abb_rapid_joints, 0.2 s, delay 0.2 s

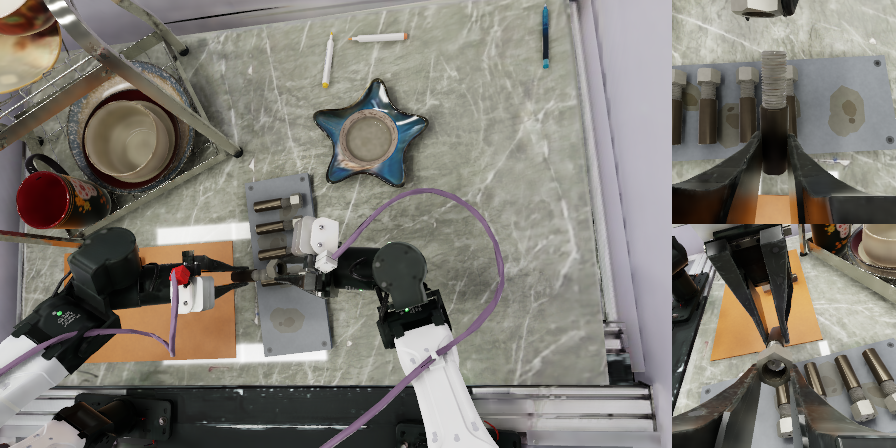R joints 18 100 40 57 -70 8, 291 -36 166, 2 100 -1, 98 -2 -18, 25. L joints -27 88 48 -5 47 37, 275 46 112, 10 -87 -48, -99 -11 -1, 20. Camera 304 -194 707, 10 15 -98, 3 -99 -14
T_ROB_R: MoveAbsJ [18.5,100.1,39.7,57.0,-69.7,8.3], vmax, fine, tool0;
T_ROB_R: g_MoveTo 25.0;
T_ROB_L: MoveAbsJ [-27.2,88.1,47.6,-5.1,46.6,36.9], vmax, fine, tool0;
T_ROB_L: g_MoveTo 20.5;

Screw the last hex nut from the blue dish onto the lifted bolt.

T_ROB_R: MoveAbsJ [19.0,101.0,38.3,58.8,-69.3,9.4], vmax, fine, tool0;
T_ROB_R: g_MoveTo 0.0;
T_ROB_L: MoveAbsJ [-27.1,88.0,47.8,-5.5,46.1,36.7], vmax, fine, tool0;
T_ROB_L: g_MoveTo 0.2;
